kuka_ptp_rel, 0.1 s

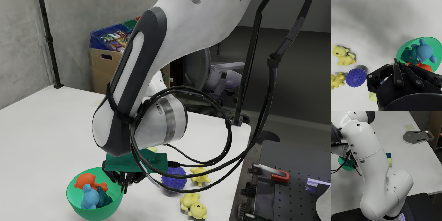R joints 32 32 -16 -131 54 167 28, 531 89 127, 16 9 -98, 86 48 19, 3. Camera 242 506 644, 33 -81 -49, -93 -38 0

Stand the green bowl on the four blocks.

GRIP(0.2)
